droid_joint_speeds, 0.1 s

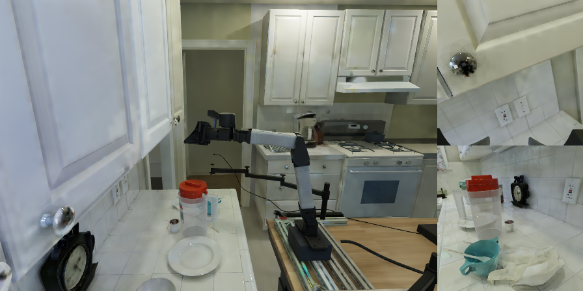R joints -13 103 107 -5 9 17, 542 -138 621, 93 -37 -1, -36 -89 -29, 52. Camera 464 861 871, -6 -96 -26, -100 6 0

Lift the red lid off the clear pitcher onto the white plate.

[0.20, 0.01, 0.11, -0.53, 0.21, -0.03, 0.29]
